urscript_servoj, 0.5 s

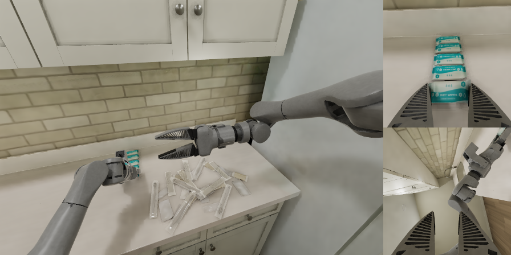R joints 49 -26 -135 -65 155 -69 57, 443 122 353, -26 96 -2, -23 -8 -97, 57. L joints 43 21 0 -103 -57 61 47, 636 357 21, 64 21 -74, 30 -95 0, 89. Base. Camera 52 22 651, 86 1 -50, 1 -100 -1
servoj([0.8517, -0.4473, -2.3502, -1.1313, 2.6985, -1.1973, 0.9992]) # right
rq_move(135) # right
servoj([0.7420, 0.3687, -0.0086, -1.8016, -1.0028, 1.0667, 0.8231]) # left
rq_move(66) # left
set_base([0.000, 0.000, 0.0000])

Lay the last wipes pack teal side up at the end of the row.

rq_move(132) # right
servoj([0.7382, 0.3733, 0.0016, -1.7821, -0.9915, 1.0499, 0.8065]) # left
rq_move(78) # left
set_base([0.000, 0.000, 0.0003])
